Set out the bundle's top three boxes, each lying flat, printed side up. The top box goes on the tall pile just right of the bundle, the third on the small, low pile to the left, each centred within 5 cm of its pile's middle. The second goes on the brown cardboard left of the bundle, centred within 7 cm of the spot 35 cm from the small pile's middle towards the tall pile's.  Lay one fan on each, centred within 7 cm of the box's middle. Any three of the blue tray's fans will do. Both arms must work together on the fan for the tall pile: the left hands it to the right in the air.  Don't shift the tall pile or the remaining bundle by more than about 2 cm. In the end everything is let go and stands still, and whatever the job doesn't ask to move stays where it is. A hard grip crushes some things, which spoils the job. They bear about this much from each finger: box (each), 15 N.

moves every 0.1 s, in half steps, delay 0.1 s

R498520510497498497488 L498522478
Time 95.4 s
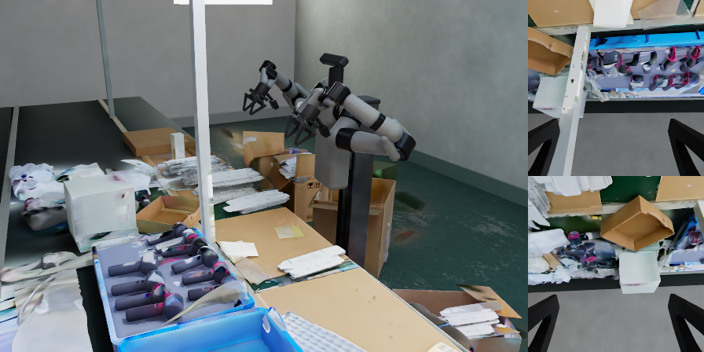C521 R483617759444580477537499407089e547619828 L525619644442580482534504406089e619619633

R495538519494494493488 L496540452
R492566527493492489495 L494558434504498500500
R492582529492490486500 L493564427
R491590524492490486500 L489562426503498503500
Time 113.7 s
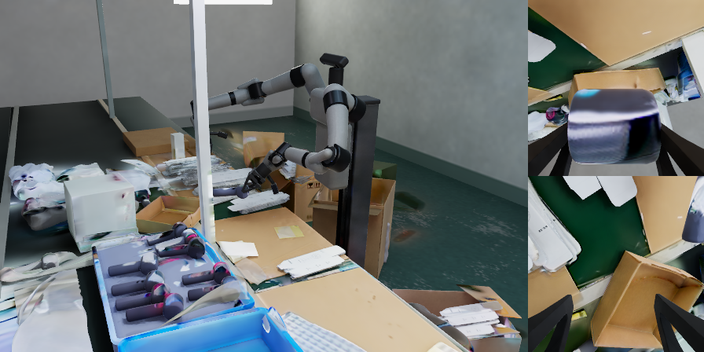C521 R439667738519594470505469405066e495597782 L478687702428568485500479402060e563631636

R521474414495508485500 L451456576486508508500
R523496425497506490500 L462468556487506506500
R520510446e503508516 L471472545492504505500
R512510474e501512526 L485484524
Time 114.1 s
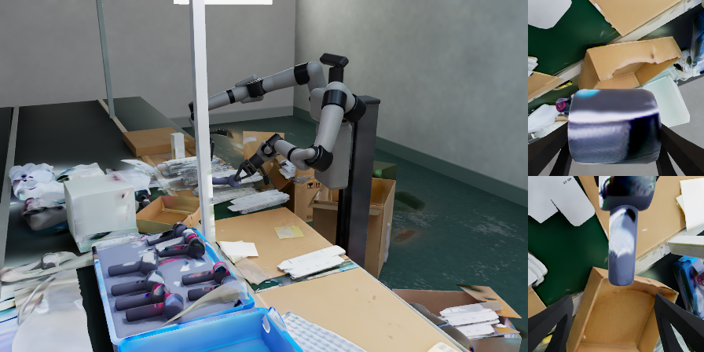C521 R443662722526590466499465406066e494593773 L470681714425564481497469405060e550634645

R503508499 L494492511
R497512514503506497500 L497496501
R497508509 L497496501
R497508508 L497496501
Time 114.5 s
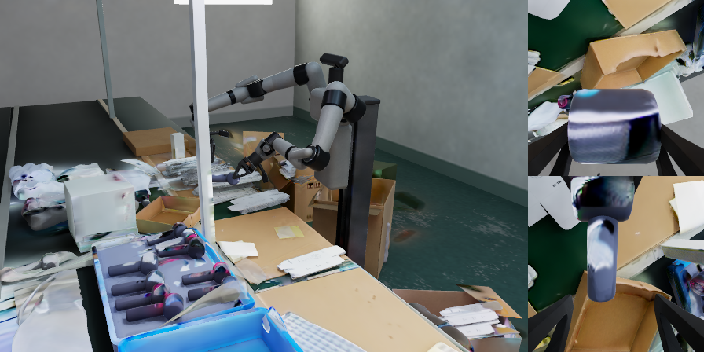C521 R445662719527590465499464407066e494593775 L469680716425563481497468405060e548634647

R498510506 L497496501
R499506504 L497496501
R500504504
R499502504
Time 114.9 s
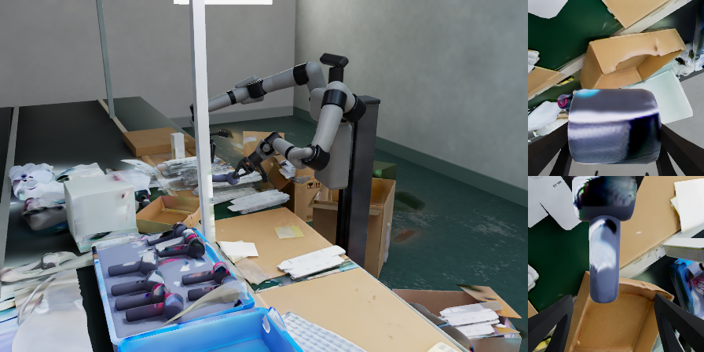C521 R445663719527590465498465406066e494594775 L469679716425563481497468405060e548634647

hold
hold
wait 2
R508528495
R515556488
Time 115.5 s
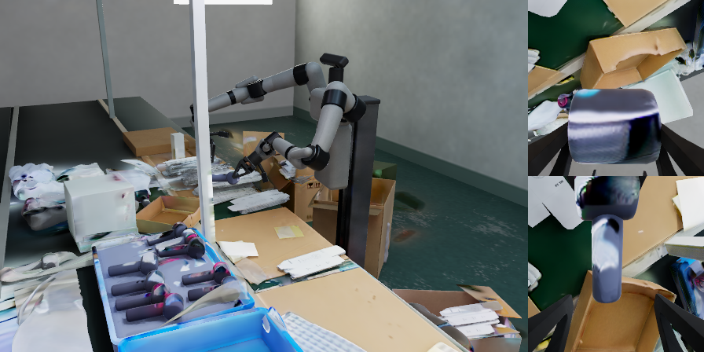C521 R444663720527590466497465406066e494594775 L469679716424563481497468405060e548634647

R523568479
R521562478
R515548476
R516542474e500536504
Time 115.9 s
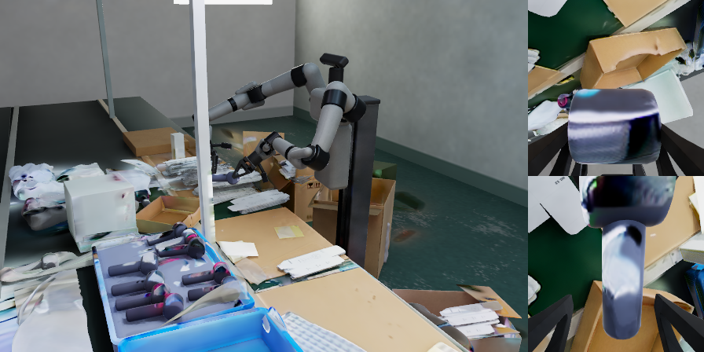C521 R447677719526591467496467406066e494600776 L469679716424563481497468405060e548634647

R512522479496500499494e500526506
R508508490498500499494
R501500498500500500488
R499498497500498500488
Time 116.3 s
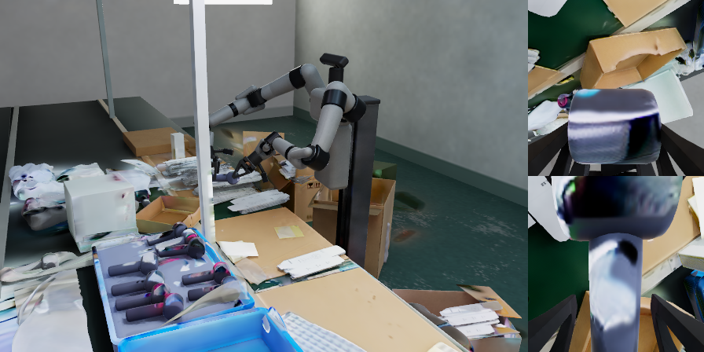C521 R449681716527590465496465406058e494604777 L469679716424563481497468405060e548634647

R499498497500498500488
R501498498500500500488
R503500497500498500488
R501498496499498502488
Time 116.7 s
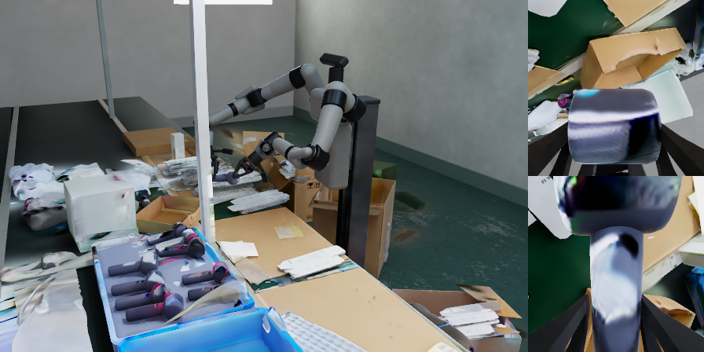C521 R448681716527590465495465406037e494604777 L469679716424563481497468405060e548634647

R501498498500500500488
R501498498500500500488
R501500498500500500490
R502500501500500500494
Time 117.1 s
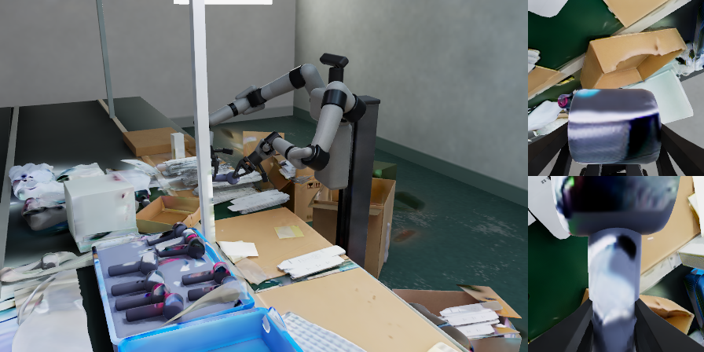C521 R449681716527590466496465406028e494604777 L469679716425563481497468405060e548634647

R502500501500500500494
R503502499500500500494
R503500499500498500504
hold
